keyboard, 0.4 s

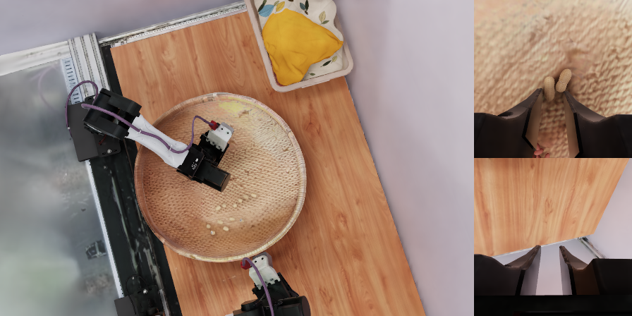R 158 1269 -159, 34 89 31, 79 -45 41, 23. L -39 1462 256, 41 71 57, 82 -1 -57, 27. Camera 1493, 2 99 16, 100 -2 0

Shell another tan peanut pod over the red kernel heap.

L> d2 f2 w6
